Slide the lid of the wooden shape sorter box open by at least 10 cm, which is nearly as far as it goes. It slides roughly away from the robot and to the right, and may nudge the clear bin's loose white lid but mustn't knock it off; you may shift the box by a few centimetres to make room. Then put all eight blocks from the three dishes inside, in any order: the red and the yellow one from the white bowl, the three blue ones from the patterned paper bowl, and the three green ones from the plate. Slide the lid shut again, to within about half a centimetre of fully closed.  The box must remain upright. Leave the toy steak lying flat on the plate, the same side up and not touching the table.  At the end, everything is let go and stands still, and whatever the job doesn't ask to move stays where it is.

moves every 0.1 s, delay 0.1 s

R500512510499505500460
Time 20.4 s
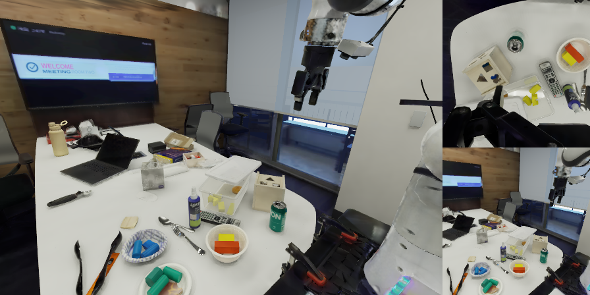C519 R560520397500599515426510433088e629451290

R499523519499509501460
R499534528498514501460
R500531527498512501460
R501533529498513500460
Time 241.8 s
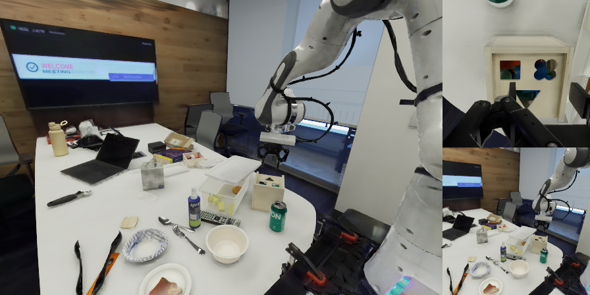C519 R557593456497600502404497527072e578453369

R506498488498501496517
R505500490498501496507
R505499492498502496500
R503498494499502497500
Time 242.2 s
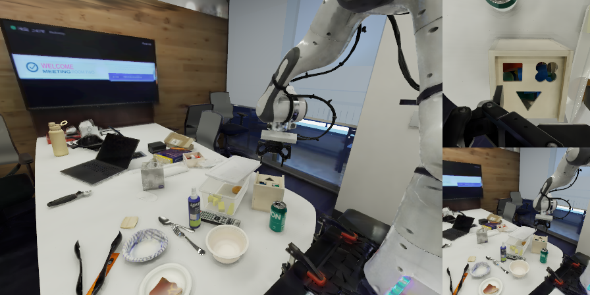C519 R558593454499600500404499527088e579451367

R502497497
R501497498
R501498499
hold
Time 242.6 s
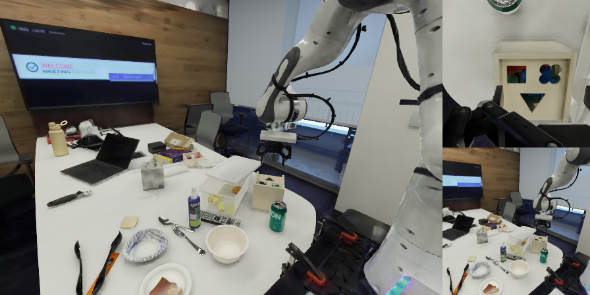C519 R558593453501600500404501528088e579451366

hold
hold
hold
hold
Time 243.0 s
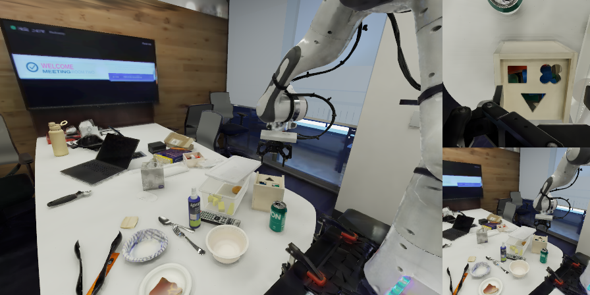C519 R558592453501600500404501529088e579451366

hold
hold
hold
hold
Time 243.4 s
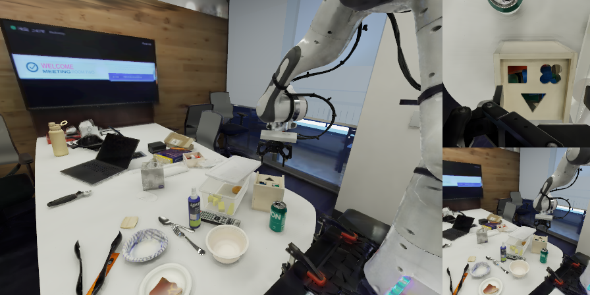C519 R558592453501600500404501529088e579451366

hold
hold
hold
hold
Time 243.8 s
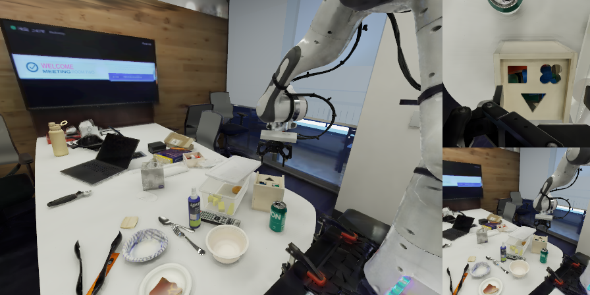C519 R558592453501600500404501529088e579451366

hold
hold
hold
hold
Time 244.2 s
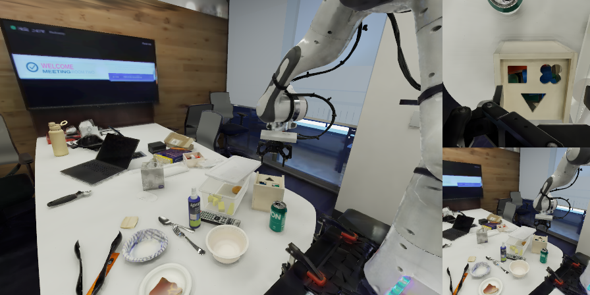C519 R558592453501600500404501529088e579451366

done
